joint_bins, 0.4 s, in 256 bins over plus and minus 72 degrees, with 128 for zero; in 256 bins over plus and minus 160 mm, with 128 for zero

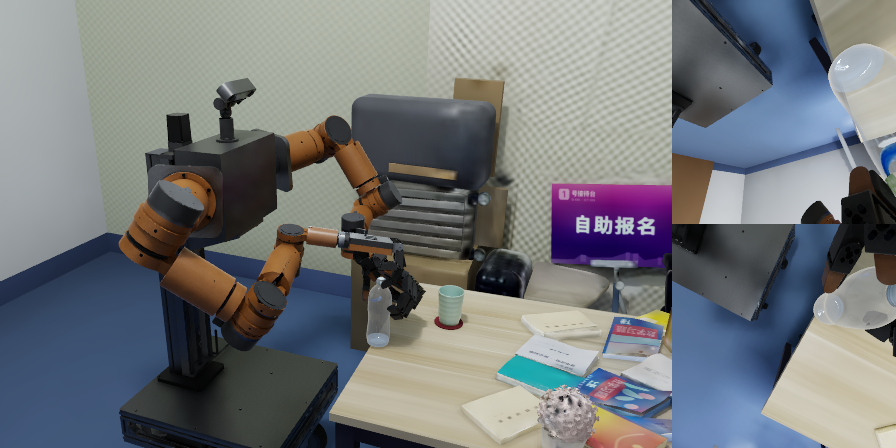R joints 147 -92 15 86 -28 -85 -109, 572 -67 203, 0 0 -100, -96 26 0, 19, tips -96 -79 144, -92 -109 145, -59 -112 139, -37 -90 43, -19 -109 34. L joints -127 -86 -32 77 55 -46 41, 556 -70 127, -38 -80 -46, 87 -13 -48, 47, tips -92 64 157, -116 136 141, -88 151 139, -36 90 43, -18 109 35. Torso joints 482. Base. Head 0 49. Camera 1008 -1563 947, -34 87 -34, 93 36 0

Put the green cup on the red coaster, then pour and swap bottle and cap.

126 161 132 142 139 189 125 30 129 127 127 128 128 128 128 128 128 128 128 128 128 128 128 128 128 128 128 128 128 128 75 129 128 128 128 128 128 128 128 128 128 128 128 128 128 128 128 128 128 128 128 128
